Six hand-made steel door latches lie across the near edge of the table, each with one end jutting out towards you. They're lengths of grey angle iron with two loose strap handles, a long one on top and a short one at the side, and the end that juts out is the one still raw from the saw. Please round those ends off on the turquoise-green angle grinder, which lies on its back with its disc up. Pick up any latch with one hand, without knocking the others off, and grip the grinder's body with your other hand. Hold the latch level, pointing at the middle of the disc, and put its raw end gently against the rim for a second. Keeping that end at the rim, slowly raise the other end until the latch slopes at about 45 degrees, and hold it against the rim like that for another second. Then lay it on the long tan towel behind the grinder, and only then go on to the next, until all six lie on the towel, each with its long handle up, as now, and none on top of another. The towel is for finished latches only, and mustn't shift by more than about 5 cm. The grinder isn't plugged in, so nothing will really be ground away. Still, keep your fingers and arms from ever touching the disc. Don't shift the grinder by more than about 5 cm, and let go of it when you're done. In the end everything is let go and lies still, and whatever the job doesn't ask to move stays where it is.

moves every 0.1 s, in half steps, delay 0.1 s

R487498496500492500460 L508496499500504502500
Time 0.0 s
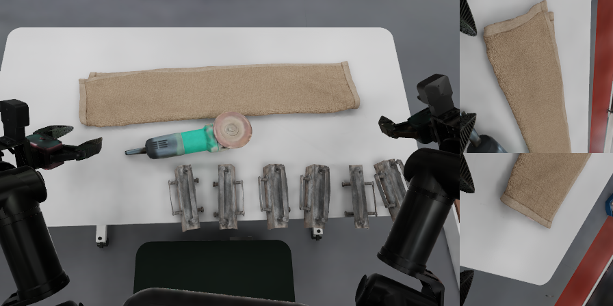C572 R621695348494574568585468542095e583660231 L425705330546566559588473461095e433665220

R474498490498486500460 L514494496500510502500
R461496481498476498460 L523488495503516504500
R447496479497468496468e536494467 L527486492503520506500e455490484
R441496472495464497485e540492466 L537484491503524506500e447488483
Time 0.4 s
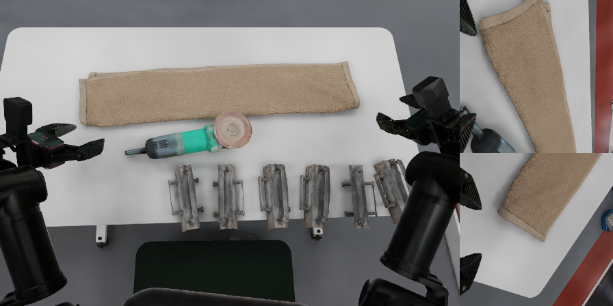C572 R611693345481574564575469558049e587660228 L430703329551566555583476450095e429664219

R437496469493460495493 L533484487503526510500
R435496471495460495500 L539484488503526508500
R434496473497462496500 L539484490503526506500
R435496471495462497500 L539484490505526505500
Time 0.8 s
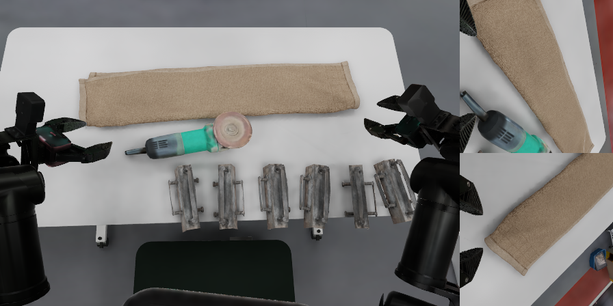C572 R599692340468576556558469575045e592658224 L437700327557568547575481437095e422662218

R433496469495460495500 L537484493505526505500
R433496471497460494500 L537488491505526505500e470488502
R433498471497460494500 L539492492507526505500e472488502
R435500471497462494500 L537496491507524507500
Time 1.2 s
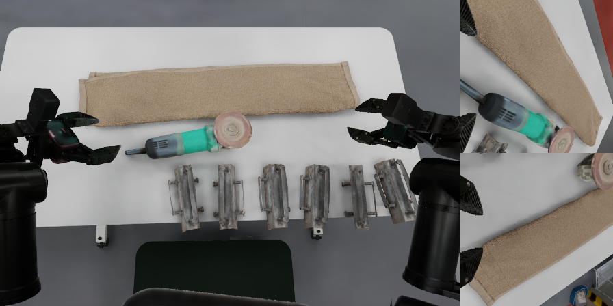C572 R585691334456579543533469589045e596657223 L444697325562568539563486424095e418660219

R434498473499462494500 L539498490505524505500
R432498473499460492500e533478505 L539500490505526505500
R434498473499460492500e538474511 L537502491505526505500
R438498473499460492500 L537506489505526503500
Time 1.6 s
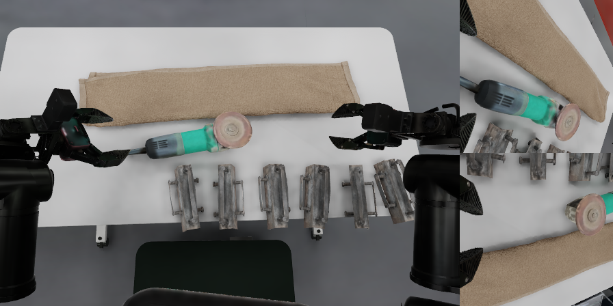C572 R572691328450582529505469595045e599654225 L452697323566569531549492413095e415659220

R434500473499460492500 L537508491507526503500
R434500475501460492500 L535510491507526503500
R434500475501460492500e524476527 L537510491505526503500
R434500475501462494500e526472529 L533508491505522503500
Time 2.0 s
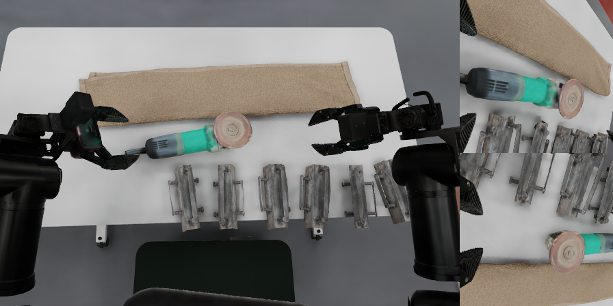C572 R558691322448584514477470592045e602651229 L460699321569569521533497405095e414658222

R438500474503462492500 L531506492504520501500
R436500473503460493500 L523506493504516501500
R434498475503460493500 L516506496502512502500
R432498477503462493500e504478544 L508504497500506500500
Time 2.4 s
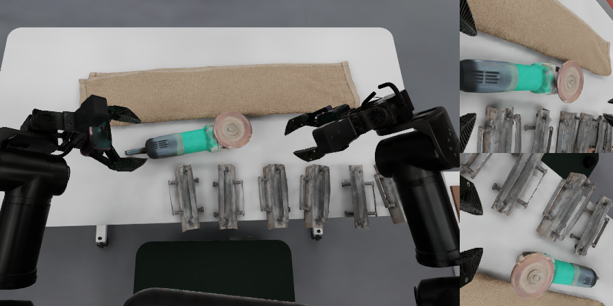C572 R545691316450587501450470581045e604648236 L465700320570569515521500402095e414658224

R432500475503460495500e507474548
R440502474505460493500
R438502476503460495500
R432502477504460497500e479484553
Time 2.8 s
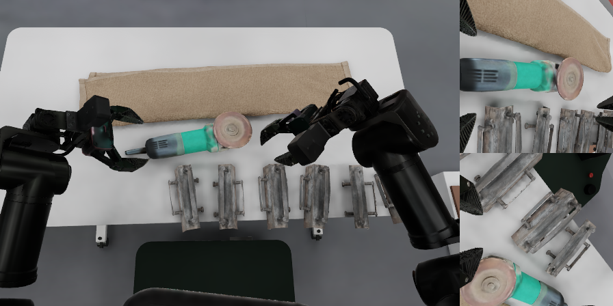C572 R532692311455589490428470563045e602645245 L465700320571569515521500402095e414657225

R432502477504462497500e482478555 Le490494501
R438502476503460495500 Le488494502
R434504477502460498500
R430506478502460500500
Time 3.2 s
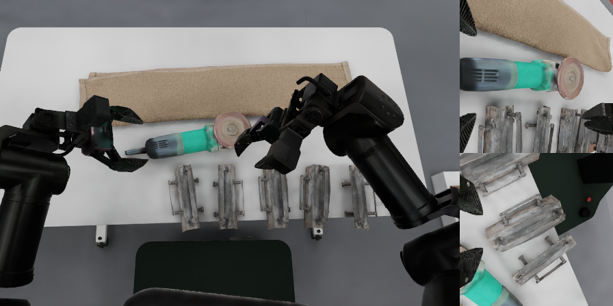C572 R517693305461590478412471536045e594642256 L465700320571569514521500402095e413657225

R432506477502460500500e458474560
R434506477500460500500e458464562
R441506480502460498500
R460504489502476500500
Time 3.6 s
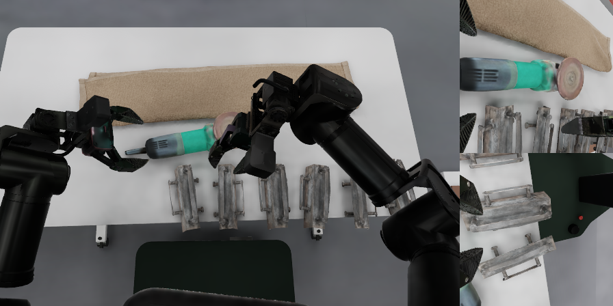C572 R505695300468590470405471513045e586639265 L465700320571569515521499402095e413657225

R464504489500480500500
R464506487500478498500e465466539
R455504484500476500500e462460544
R484500498502484498500
